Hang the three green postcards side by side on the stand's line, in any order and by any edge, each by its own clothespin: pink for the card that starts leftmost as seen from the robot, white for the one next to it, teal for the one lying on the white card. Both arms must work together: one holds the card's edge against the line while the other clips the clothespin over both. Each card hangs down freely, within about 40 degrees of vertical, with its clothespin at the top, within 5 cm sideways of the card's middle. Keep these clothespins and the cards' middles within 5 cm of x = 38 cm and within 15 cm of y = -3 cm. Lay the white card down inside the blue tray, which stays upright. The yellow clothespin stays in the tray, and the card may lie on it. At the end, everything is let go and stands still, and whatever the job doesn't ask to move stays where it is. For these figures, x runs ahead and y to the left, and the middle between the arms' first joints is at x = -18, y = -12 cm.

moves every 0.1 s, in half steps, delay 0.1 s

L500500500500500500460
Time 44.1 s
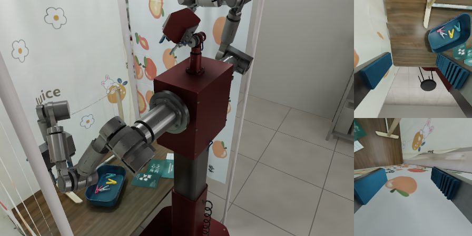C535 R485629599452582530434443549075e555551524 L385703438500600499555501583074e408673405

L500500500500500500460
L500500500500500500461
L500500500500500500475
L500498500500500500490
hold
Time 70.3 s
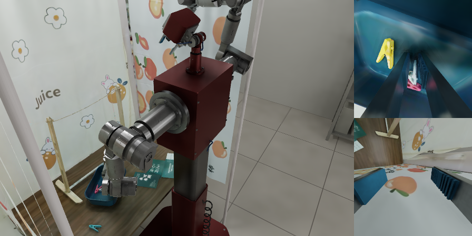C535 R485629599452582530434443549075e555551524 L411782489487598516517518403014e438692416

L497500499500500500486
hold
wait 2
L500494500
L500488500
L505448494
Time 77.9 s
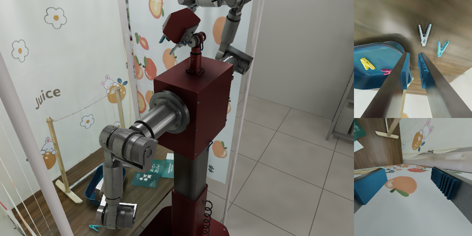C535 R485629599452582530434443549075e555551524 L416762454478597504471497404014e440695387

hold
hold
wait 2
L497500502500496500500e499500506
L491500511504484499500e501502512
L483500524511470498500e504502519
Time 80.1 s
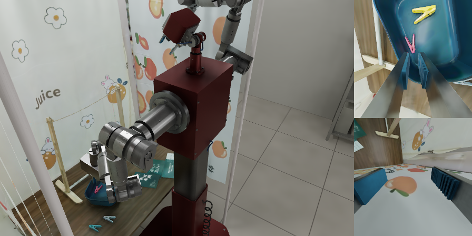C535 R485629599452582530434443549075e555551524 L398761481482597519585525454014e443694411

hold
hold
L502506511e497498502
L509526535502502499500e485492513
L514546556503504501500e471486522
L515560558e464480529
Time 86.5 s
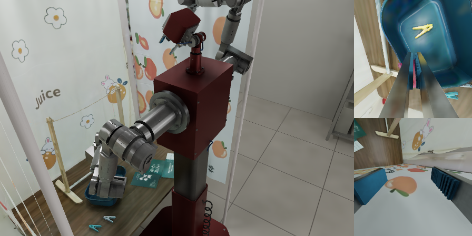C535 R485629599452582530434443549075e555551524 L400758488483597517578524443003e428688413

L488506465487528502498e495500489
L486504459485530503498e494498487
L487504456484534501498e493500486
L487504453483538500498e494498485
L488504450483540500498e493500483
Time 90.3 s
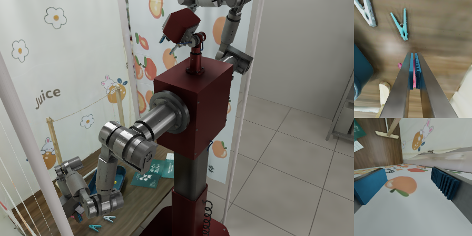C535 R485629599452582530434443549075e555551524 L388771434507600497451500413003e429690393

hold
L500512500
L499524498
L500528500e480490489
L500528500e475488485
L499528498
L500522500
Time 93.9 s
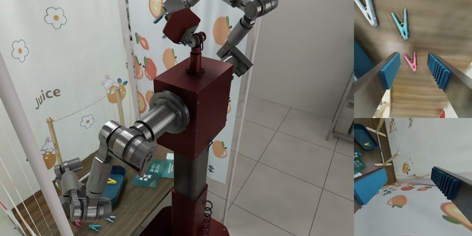C535 R479596572428567518449431552075e572557508 L388770434506600497451501413046e421685386

hold
R497484492501496504500e506500501
R490440468501488516500e515504497
R485382432505476528500e527508489
R494330395510462539500e536512485
R519294361517450546500e544516482
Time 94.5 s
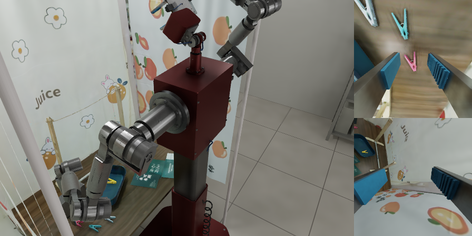C535 R476574558415552507455420540075e576559506 L388770434506600497451501413046e421685386

R557280328528442551500e549522479
R601292303540438552500e552528477
R639328292553438549500e555530477
R663378295562442545500e551532479
R666428314565450538500e545532481
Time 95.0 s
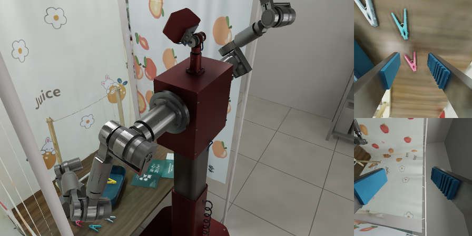C535 R505525507407516467488402484075e588565501 L388770434506600497451501413046e421685386

R649470350559462530500e536528485
R615498392548474521500e527522489
R569506438531486513500e517514493
R526504478511494505500e508506497
R504500495
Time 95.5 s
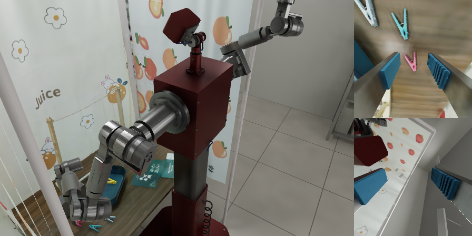C535 R530522482413515453511414450075e595570498 L388770434506600497451501413046e421685386

hold
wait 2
R504506488503496501500e503504498
R515526451511484498500e508510494
R534554401519470492500e515520490
R556584362528456488500e520528486
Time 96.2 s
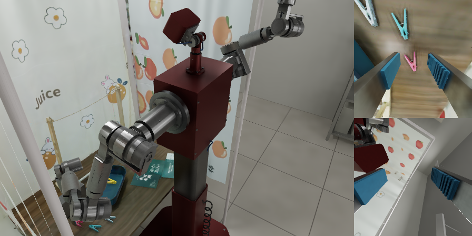C535 R533528472419521445515417446075e597573497 L388770434506600497451501413046e421685386

R582614340535444484500e526538482
R608644335540436480500e531544481
R631670345543432478500e533552480
R651686370545432474500e533558480
R663692401545432470500e532558483
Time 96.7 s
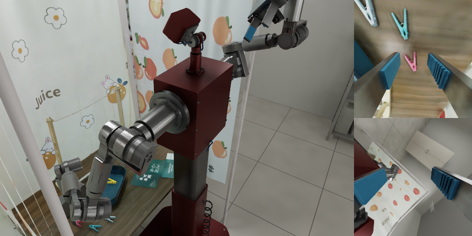C535 R563567431467558425537435433075e604584493 L388770434506600497451501413046e421685386

R665690433543434468500e530558487
R659676467541440467500e528558491
R645656493536448468500e524554493
R623628510530456470500e521548495
R597600518525464473500e515538497
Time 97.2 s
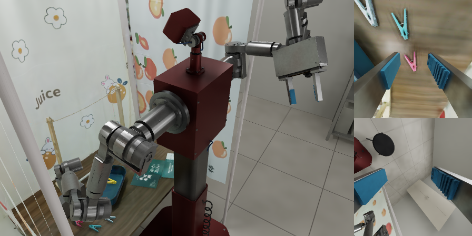C535 R603611423524582448553444436075e611597490 L388770434506600497451501413046e421685386

R571570519520474479500e511528498
R541540513511486488500e506518498
R515514504502496496500e503508501
hold
hold
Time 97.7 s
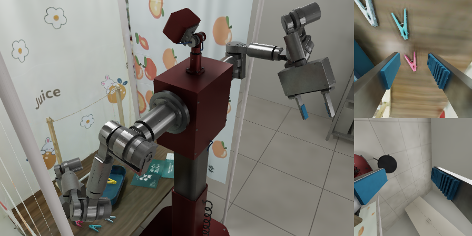C535 R613621426538583459555444438075e613603490 L388770434506600497451501413046e421685386

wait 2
R503504501502498499500e499500498
R508512502505498497500e499504498
R514524503507496493500e501508497
R523536506509492489500e503514498
R530544509511492485500e503518498
R537552511515490480500e503522498
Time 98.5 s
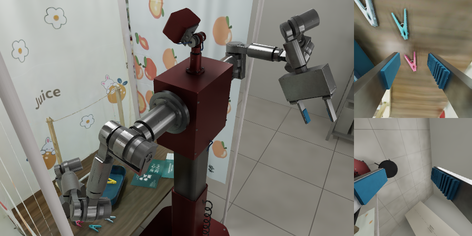C535 R618628427547582468554444437075e613605489 L388770434506600497451501413046e421685386

R543558514517490476500e502526496
R547562519518490473500e505530497
R551564521520490469500e503532498
R553562524522492465500e502534496
R552560527523494463500e503538498
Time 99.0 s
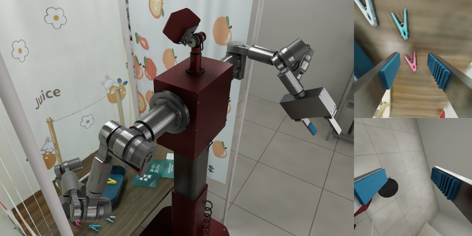C535 R631644433570570487545443432075e614613489 L388770434506600497451501413046e421685386

R551556528522496461500e504538499
R548550528522500458500e503538501
R547544526523504455500e503540501
R542540522522508454500e501540502
R534534518521512452500e501540502
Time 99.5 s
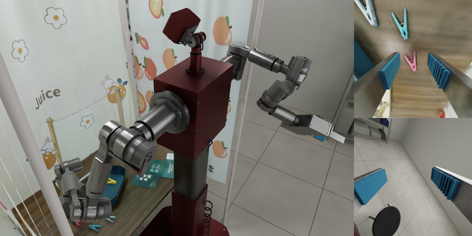C535 R644656440592539497521445419075e615623489 L388770434506600497451501413046e421685386

R525528512521516452500e498540501
R514524507522520454500e498538501
R504520499520524455500e498538501
R495520493518528456500e497536502
R485522489518532459500e497534502
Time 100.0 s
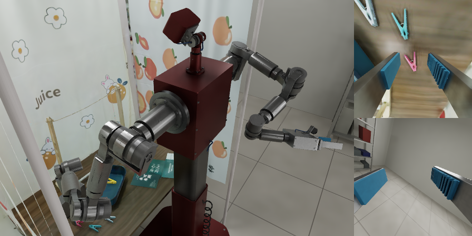C535 R647662441598498482482460410074e615633489 L388770434506600497451501413046e421685386

R475522485516534463500e497532502
R467522484514536464500e497532502
R459526482514538467500e497530502
R450530483514540471500e497528502
R444530485515540475500e496524501
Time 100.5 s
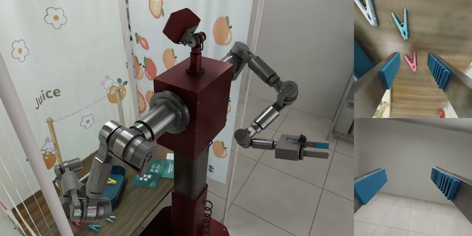C535 R638669436581472448443484419074e614641490 L388770434506600497451501413046e421685386

R442532486513540477500e496522501
R440534490513538479500e493522500
R441534495512536482500e494518499
R443532498510534486500e494516499
R447530500509532489500e496514501
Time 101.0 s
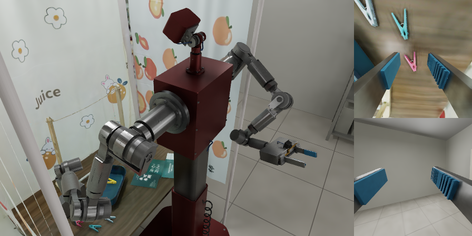C535 R623677434553467422418505443074e612646490 L388770434506600497451501413046e421685386

R453526503509528492500e496510501
R460522505507524493500e497510499
R467518505505518494500e497508499
R476514504505512497500e497506499
R487508502502508499500e497502499
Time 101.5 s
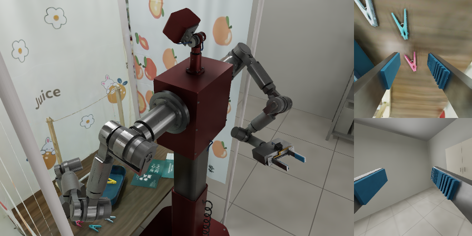C535 R613682435534470411409513461074e611649490 L388770434506600497451501413046e421685386

R496502501e499502498
hold
hold
hold
hold
R500500500500500500462
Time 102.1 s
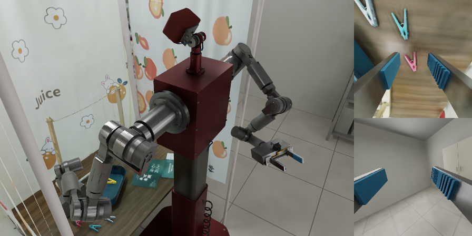C535 R612683435533470410408513462074e611649490 L388770434506600497451501413046e421685386

R500500500500500500462
R499500498500500500483
R500500500500500500495
hold
hold
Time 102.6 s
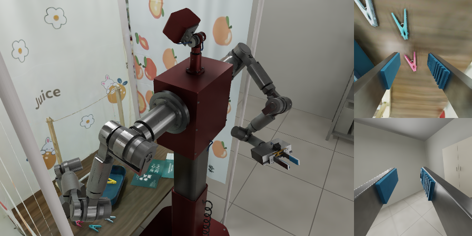C535 R612683435532470410408513462037e611649490 L388770434506600497451501413046e421685386

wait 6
R494510499503502505500e500502500
R481540496511508517500e498506501
R460578498523514530500e496510501
R438614506533520545500e495516503
R415640521541524557500e493520505
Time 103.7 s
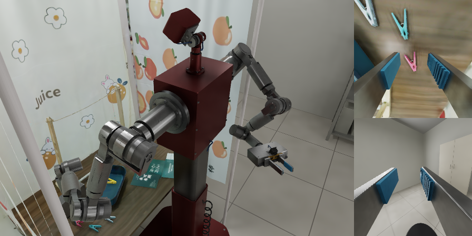C535 R604698435527491404404497473037e610651490 L388770434506600497451501413046e421685386

R395656545548524567500e492522506
R374662571556520575500e492524506
R359656599561514579500e490524507
R351638626563510578500e490526507
R349612644565506574500e490524507
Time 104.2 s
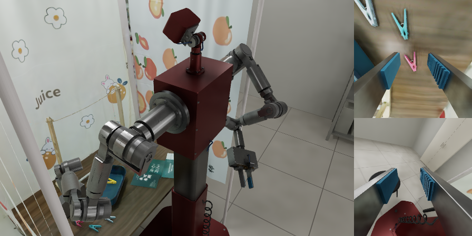C535 R570739456496549413421445473037e608657492 L388770434506600497451501413046e421685386

R357584653565502567500e492520506
R373554647558500557500e492518506
R395530630552500547500e492516506
R423514601540500533500e495510503
R457506561522500519500e495508503
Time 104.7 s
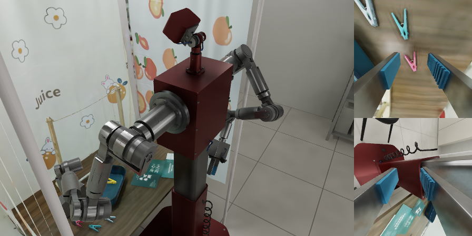C535 R540753491463576446452435441037e606661493 L388770434506600497451501413046e421685386

R483502524509500506500e497506502
R498500504
hold
hold
hold
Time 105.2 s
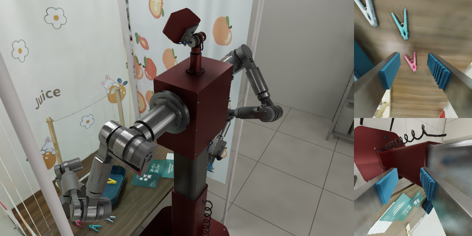C535 R537753495461577449454436438037e605663494 L388770434506600497451501413046e421685386

R490508507503496505500e496508505
R464532525516490513500e487524509
R429558548533482524500e473540514
R399570569549472532500e459554518
R378570583558466538500e451560524
R367560589563464539500e444560528
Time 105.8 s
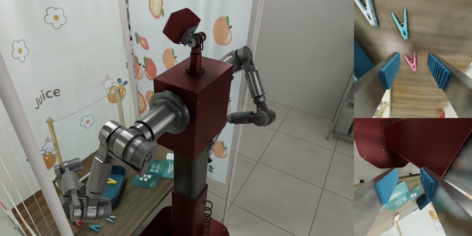C535 R517767509451581468483455412037e598672498 L388770434506600497451501413046e421685386

R366544587564464536500e443554529
R375526576557466531500e444546528
R398512560546474524500e454536524
R437502536529484514500e471520515
R476500514511494505500e489508505
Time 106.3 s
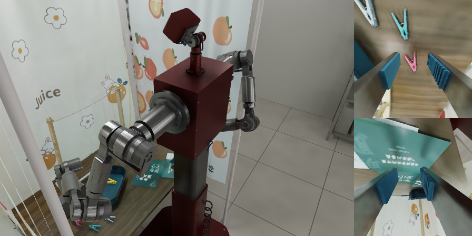C535 R490774526437577490514499401037e587683503 L388770434506600497451501413046e421685386

R497500502
hold
hold
hold
R501516497e495504503
R502546496e485512510
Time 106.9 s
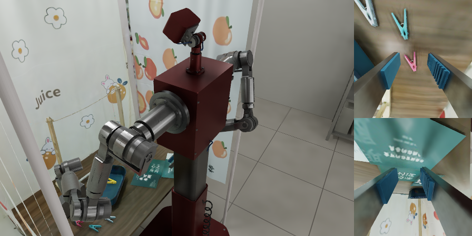C535 R490775526437577490516500401037e585684504 L388770434506600497451501413046e421685386

R503550498e483512511
R503524501e492506506
R500506500
hold
hold
